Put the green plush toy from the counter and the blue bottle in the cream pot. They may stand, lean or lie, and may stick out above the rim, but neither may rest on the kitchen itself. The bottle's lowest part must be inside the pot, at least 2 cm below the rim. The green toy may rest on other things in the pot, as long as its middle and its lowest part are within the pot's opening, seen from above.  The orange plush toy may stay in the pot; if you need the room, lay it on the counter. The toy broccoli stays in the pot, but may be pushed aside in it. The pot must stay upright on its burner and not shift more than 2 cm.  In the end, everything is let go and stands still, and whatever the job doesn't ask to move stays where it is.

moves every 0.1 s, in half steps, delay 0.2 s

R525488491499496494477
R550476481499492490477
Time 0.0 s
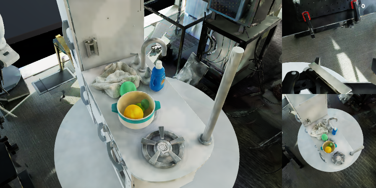C546 R354668422469595504463484592089e272565371

R576464472499488486481
R591458464498488482490
R597456462496486482500
R577468470497490486500
R578468472497488486500
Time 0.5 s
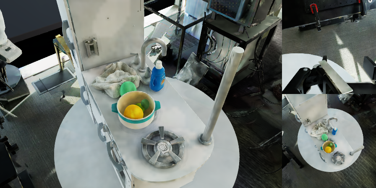C546 R362663418475597503458487590066e273565371

R581468471497488486500
R591464466496486484500
R576470472497488486500
R579468470497488486500
R583466469497488486500
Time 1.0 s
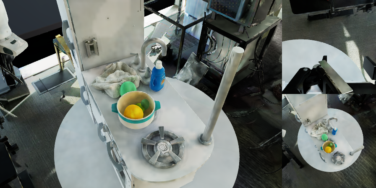C546 R375657413484599500452492587066e277564373

R593462466496486484500
R576468472497488486500
R579468470497488486500
R583466469496488484500
R593462464496486482500
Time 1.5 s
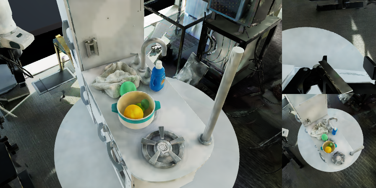C546 R388651409492600499446497584066e281564374

R575468470497490486500
R577470470495488486500
R585468467495488486500
R595464464494486484500
R579472470495490488500
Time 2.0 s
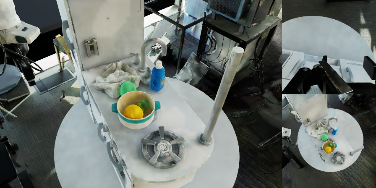C546 R401645404501600498441503580066e285563376

R581472467495490488500
R587472467495490486500
R597470464496488484500
R581476467497490488500
R583478467495490490500
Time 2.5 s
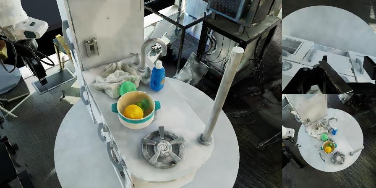C546 R414639399509599497437509577066e290563378

R589478469495490488500
R599476468497490488500
R582480473497492490500
R586482473499492492500
R592482474501492490500
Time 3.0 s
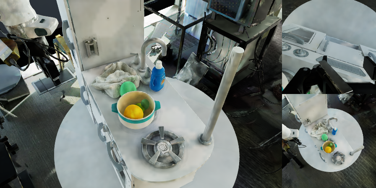C546 R428636393517598495433515573066e298564381

R602482471501490490500
R584486475501492492500
R588488475499494492500
R594490474499494492500
R604488471499492492500
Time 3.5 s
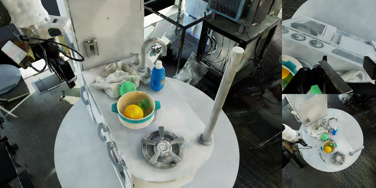C546 R441633388522598495431519570066e307565384

R586490477501494494500
R590494475499494494500
R596496474499494494500
R603494469499494494500
R588496475499494494500
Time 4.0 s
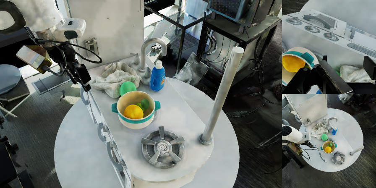C546 R454632383525597495430521568066e318569387

R590500473500496496500
R592502474
R596502472500496498500
R580502476
R572504480
